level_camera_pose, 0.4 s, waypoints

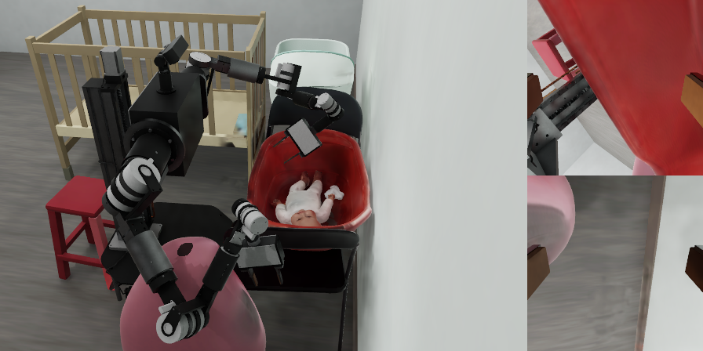R 14 1105 1032, 26 97 -2, 96 -26 -13, 74. L 76 1061 1719, -76 65 1, 57 67 -48, 74. Camera 1291, 0 56 83, 100 0 0
R503776508526597498596474487074 L519765680424565501557567452074

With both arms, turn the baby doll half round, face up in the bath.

L532762687452588498586546476074
